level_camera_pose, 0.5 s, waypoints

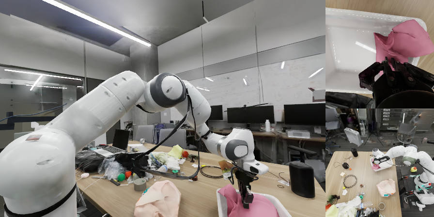R 360 438 607, 0 100 2, 26 -2 96, 13. Camera 519, 0 -3 100, 100 5 0
R590610402500600502526498596013

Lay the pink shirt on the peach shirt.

R586558400500600500525500597000
